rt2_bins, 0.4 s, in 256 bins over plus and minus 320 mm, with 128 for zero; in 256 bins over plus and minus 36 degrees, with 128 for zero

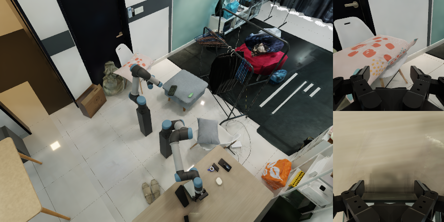R -302 -1067 776, -5 -30 -95, -99 16 0, 84. L 389 633 700, 46 85 -25, 85 -50 -17, 70. Camera -817 -1176 2728, 39 45 -80, 75 -66 0

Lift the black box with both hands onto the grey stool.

0 129 135 128 134 127 129 1 128 128 128 128 128 128 44
